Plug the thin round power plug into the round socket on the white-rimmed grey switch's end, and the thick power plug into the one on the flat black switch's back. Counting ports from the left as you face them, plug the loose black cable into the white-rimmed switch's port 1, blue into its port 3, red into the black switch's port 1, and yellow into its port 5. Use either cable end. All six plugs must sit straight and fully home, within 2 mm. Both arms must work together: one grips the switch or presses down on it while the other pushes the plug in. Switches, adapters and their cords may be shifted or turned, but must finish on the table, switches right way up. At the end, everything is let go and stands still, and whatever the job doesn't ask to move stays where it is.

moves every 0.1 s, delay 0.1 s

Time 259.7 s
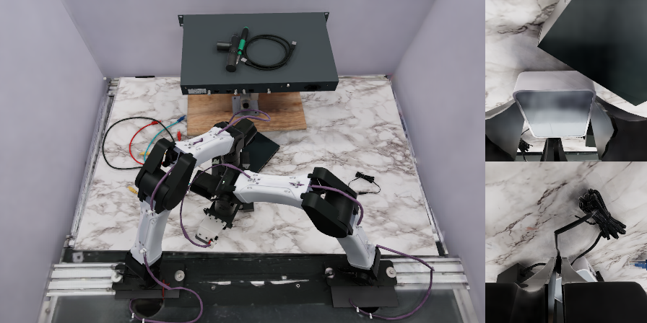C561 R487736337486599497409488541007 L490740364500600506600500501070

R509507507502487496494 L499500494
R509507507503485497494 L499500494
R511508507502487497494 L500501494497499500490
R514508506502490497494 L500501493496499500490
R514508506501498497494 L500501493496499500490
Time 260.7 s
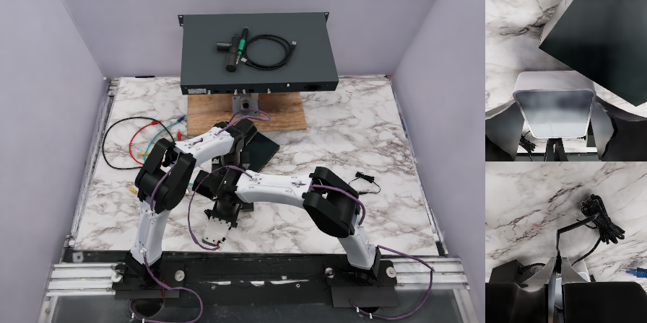C561 R487736337486599497406488532007 L489740364499600507600500501070

R508509507500509496494 L501501495
R507510507501502496494 L501501495
R508512506501496496494 L501501495
R509512506502492496494 L501501495
R510512506502490496494 L501501495
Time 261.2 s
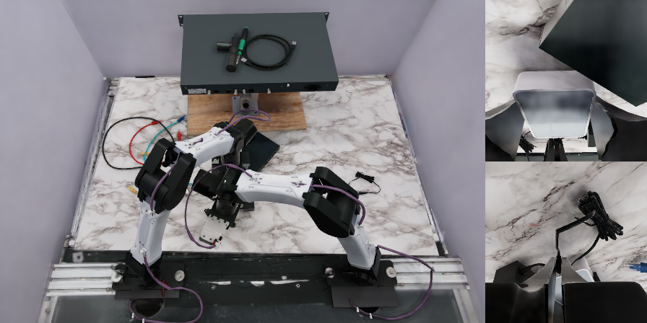C561 R487735337485599497407487534007 L489740364499600507600501501070

R511513506502490496494 L501501495
R512512506502493496494 L501501496
R512512506502496496494 L501500496
R512511507502499496494 L501501496
R511510507502501496494 L501501496
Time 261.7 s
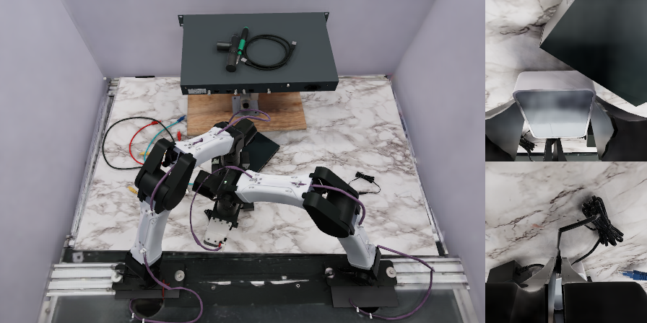C561 R487736337486599496404487525007 L489740364499600506600500501070

R511510507501501496494 L501501496
R510509506501502496494 L500501497
R510507506501502497494 L500501497
R508506506501502497494 L500500497
R507505506502502497494 L500501496
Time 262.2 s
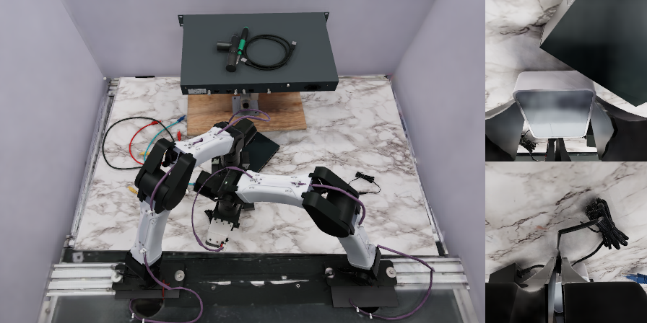C561 R489738337487599495404489524007 L489740364500600506600500502070

R504502505 L500501496
R503502505 L500500496
R503502505 L500500496
R503502505 L500500496
R503501505 L500500496
R503501505 L500500497
R503501505 L499500497
R502501504 L499500496
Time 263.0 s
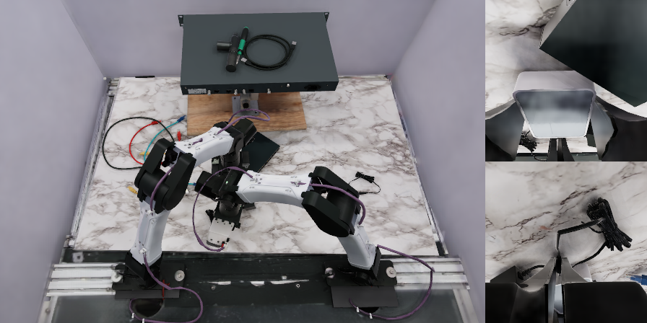C561 R489738337487599495404489524007 L490740364500600506600500502070

R502501504 L499500496
R502501504 L499500496
R502501504 L499500497
R501500504 L498500497
R500500503 L499500497
R500500503 L499500497
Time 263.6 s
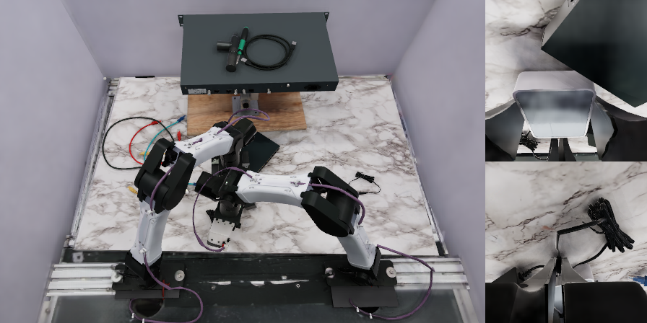C561 R490738337489599496404490525007 L489740364500600507600500503070

R500499503 L499500497
R499499503 L498500497
R499499503 L498500497
R499499503 L498500497
R499499503 L499500496
R499499503 L499500496
R499499503 L499500496
R502498506500504500494 L498500497
R505497509500508500494 L498500496
R504497509500512500494 L498500497
R503496509499515500494 L499500496
R499497507499515501494 L499500496
R498497504498513501494 L498500496498502501490
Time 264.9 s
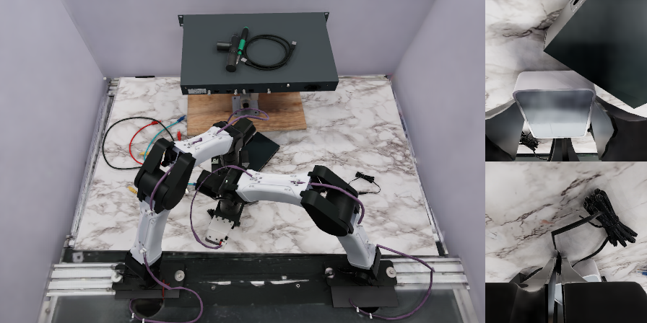C561 R490738339490599498407491534007 L489740365500600507600499504070

R498498504499508501494 L498500496498502501490
R498499504499503501494 L498500495498502501490
R499499503500496501494 L499500495498503501490
R499499503501491501494 L498500495498502501490
R499499503501488501494 L498500496498502501490
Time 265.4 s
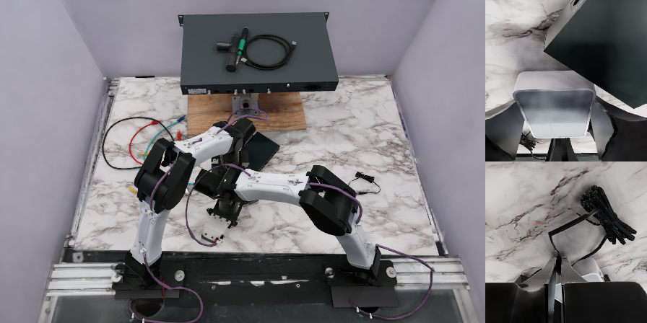C561 R490738339490599498408491538007 L489740365500600507600499504070

R499499503502485502494 L498500496498502501490
R499499503502486502494 L498500495498502501490
R499499503502487503494 L498500496498502501490
R499499504501490503494 L499500496498502501490
R498499504501493503494 L499500496498502501490
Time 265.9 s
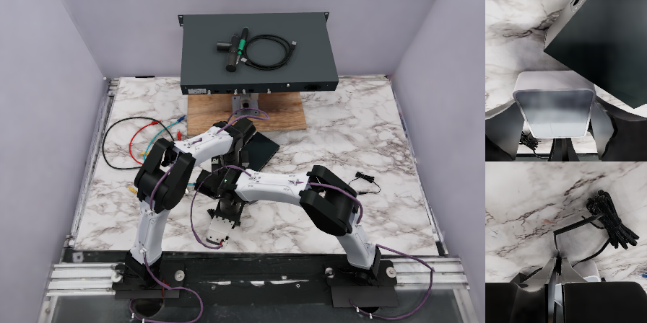C561 R491738339492600497404493527007 L489740365500600507600499504070

R497498504501495503494 L498500496498502501490
R497498504501496504494 L499500496498502501490
R497498504501497504494 L499500496498502501490
R497498504500497504494 L499500496
R497498504500497504494 L499500496
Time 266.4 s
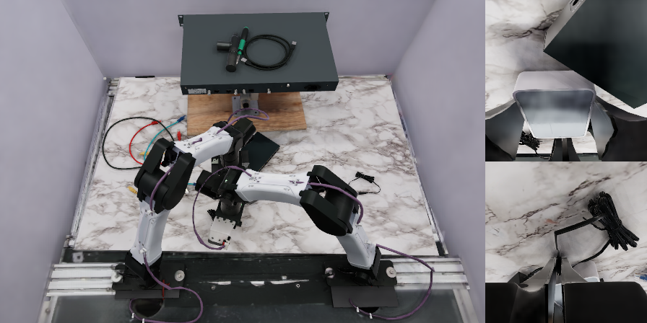C561 R491738339492600497404493525007 L489740365500600507600499504070

R497498504500497504494 L499500496
R497498504500498504494 L499500496
R497498503500498504494 L499500496
R497498504500498504494 L499500496
R497498504500498504494 L499500496
R497498504500498504494 L499500496
R499498504502489503494 L499501496
R500498505503480502494 L499502495
R503499505504477502494 L498503494497500501490
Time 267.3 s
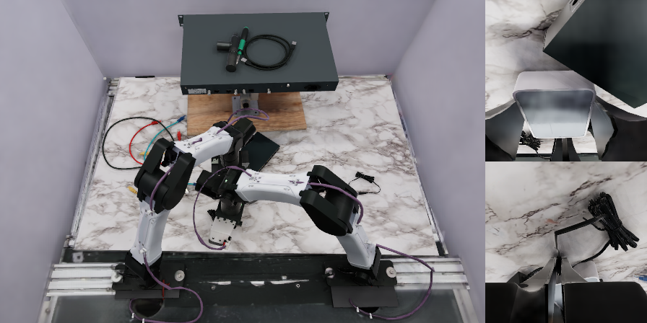C561 R491738339493600497402493520007 L489740365500600507600499503070

R505499505504477501494 L497504493497500501490
R504499505503482502494 L497504491496500502490
R504499505502486502494 L497504490496500502490
R502498505501491502494 L497504488495500502490
R501498507502495503494 L496505487494500502490
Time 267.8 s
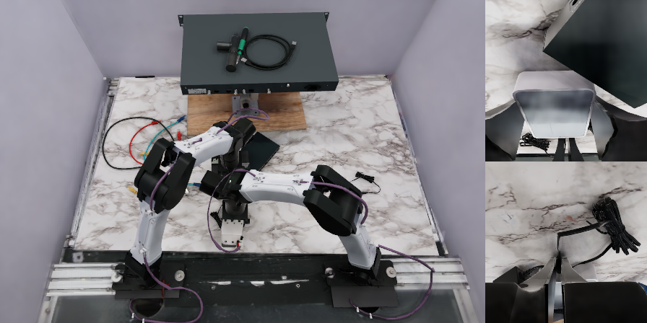C561 R493739340494600499400494499007 L489740365500600507600499503070

R500497508502498503494 L496505486494500502490
R499497510502499503494 L496505485493501502490
R499497511503500503494 L496505485493501502490
R499496513503500504494 L496505485494501502490
R499496513503500504494 L496505485493500502490
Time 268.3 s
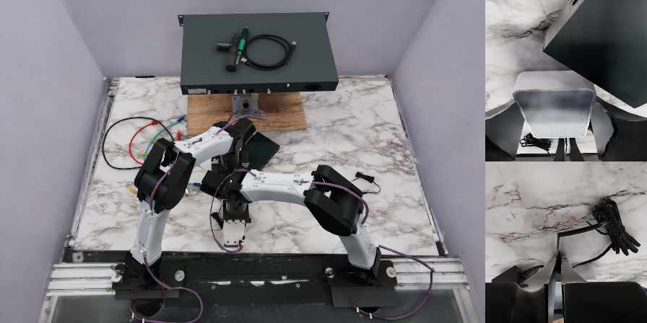C561 R493739340494600499400494497007 L489740365500600507600499503070

R499496513503500504494 L496505485493500502490
R499496513503500504494 L496505485493500502490
R499496513503501504494 L496505485494500502490
R499496513503501504494 L496505485493501502490
R499496513503501504494 L496505485493500502490
R499496513503501504494 L496505485493500502490
R499496512503501504494 L496505485494501502490
R499496513503501504494 L496505485493500502490
R499496513503501504494 L496505485493500502490
R499496513503501504494 L496505485493500502490
R499496513503501504494 L496505485493500502490
R499496513503501504494 L496505485493501502490
R499496513503501504494 L496505485494500502490
R499496513503501504494 L496505485493500502490
R499498503501501502494 L498502495497500501490
R500500494500501500494 L500500506500500500490
R501500491500501500518 L500500506
R501500489500500500518 L500500506
R501500489500500500516 L500500505
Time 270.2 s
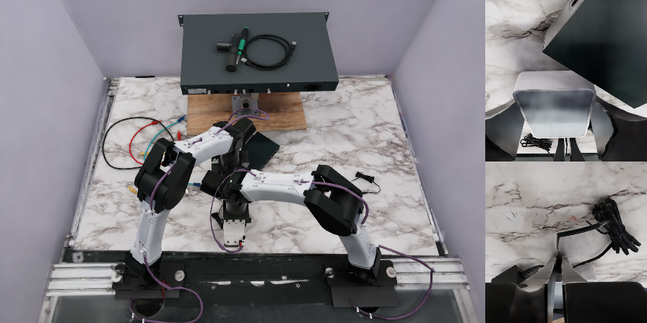C561 R493738341495600502400495498022 L489740364500600506600500502070

R499501483496499501500 L501500507
R503500482495498500500 L501500506501499500521
R506500482494498498500 L501500506501499500521
R504488481494498499500 L502500506502499500518
R498478474491497502500 L506499515506498498500
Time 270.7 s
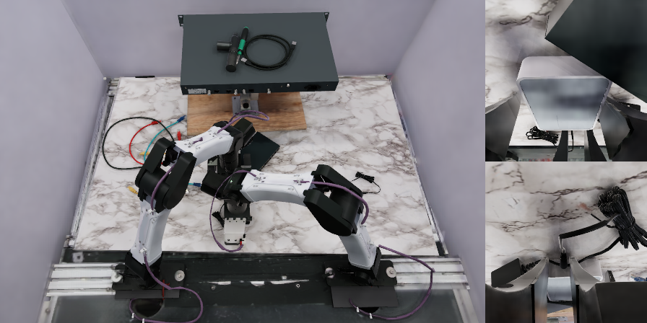C561 R495738343499600507400499499023 L488740361499600500600501501089

R500468474491497504500 L504488511505498499500
R504459475491497506500 L499477505504498501500
R524456476491499508500 L507459513508501497500
R543459477491501508500 L514443521514504492500
R549468478490511511500 L520435527522511484500
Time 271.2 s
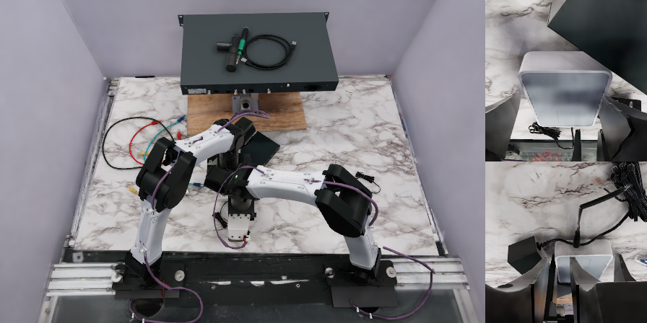C561 R503728346498599510400497504024 L488737361498600498600502500089

R544477478489520514500 L523432527529516477500
R519481482489532520500 L523434527536522473500
R502483485489541526500 L523440528540526471500
R484482490490547531500 L524452533543529472460
R477483492491550535500 L526460538546530474460
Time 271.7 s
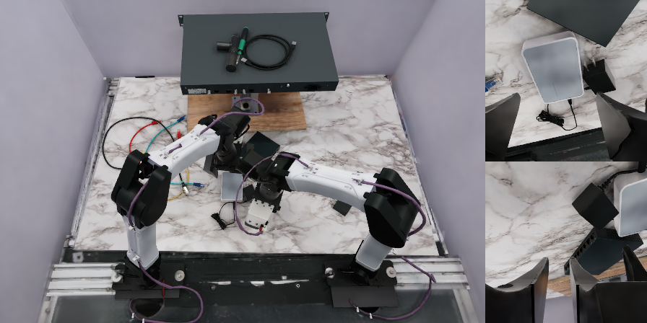C561 R520720351491598517412484544024 L491721364522595521595484474079

R475486494490552538486 L525466539546528476460
R475488496489552540486 L522466541545526477460
R476490498488551542480 L520461544544521478460
R475490501488550544490 L520456546544518478468
R474489502489548546495 L521464538540516481489
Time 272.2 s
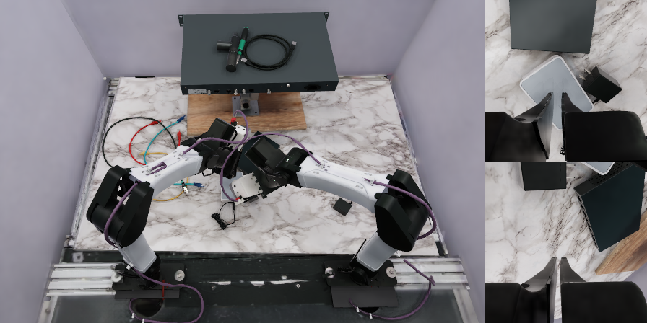C561 R521717358476591532470461587000 L493723368546580539580483442001

R472486504489546548500 L522473529537515483500
R471483508490543552500 L520482535532513486500
R470480511492541554500 L517487545529512487500
R473486511493537554500 L515487567527509488500
R473490511494533553500 L510493580524506489500
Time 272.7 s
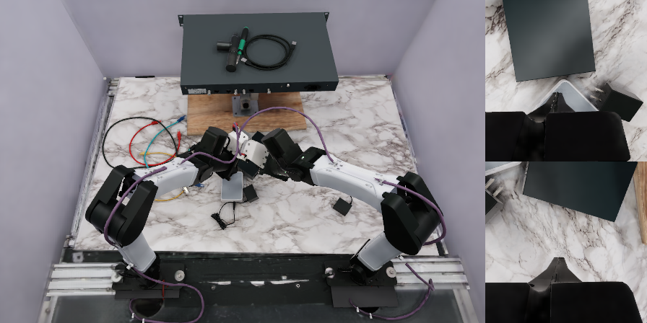C561 R525717367467579552547466582000 L495730375558568546569490428000

R474496509495525548500 L510485584523505490500
R474498508497518543500 L514471587525504488500
R471502506499508534500 L516466574524503489500
R468508505500500527500 L515470559521503490500
R464515501500493520500 L514478538517502492500
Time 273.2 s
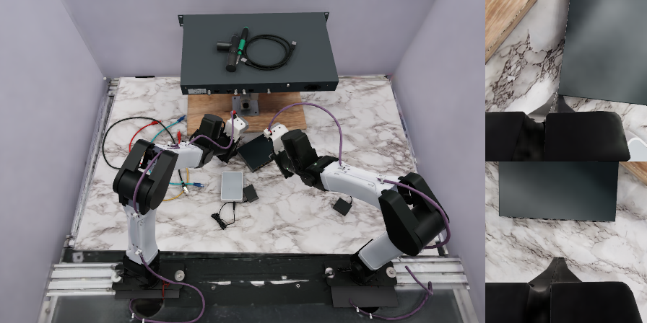C561 R530725375467568566583488554000 L495737398561560551566495425000

R463522496499489516500 L513485523513502493500
R463522489498486513500 L510485516511501494500
R463517487498485512500 L508485512509501495500
R463505487499485512500 L507485510508500496500
R464497487499485513500 L506485510508500496500
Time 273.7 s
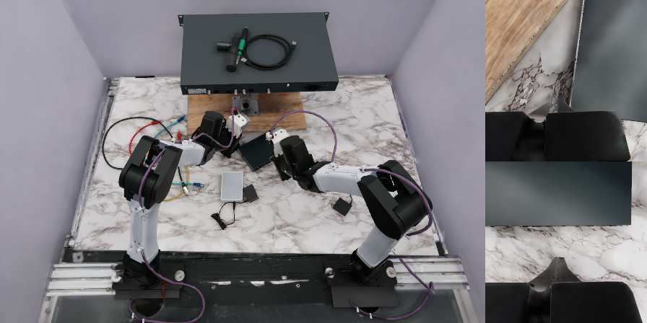C561 R530735377468569565585490552000 L497737401563557553565497424000

R465493486499485513500 L506485510508500496500
R465492485499485512500 L505485510508500496500
R466493483499484512500 L505485509507500496500
R466494483498484511500 L504486508507500496500
R468494484498485511500 L504486507506500497500
